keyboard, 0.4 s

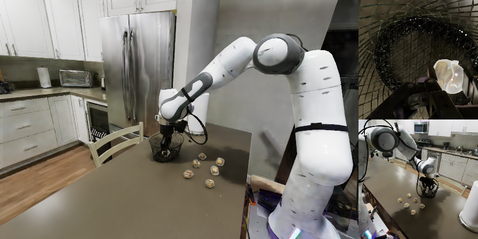R -42 453 725, 2 100 -4, -21 -4 -98, 32. Camera 483, 2 33 94, 100 -7 0

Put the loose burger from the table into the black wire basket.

-
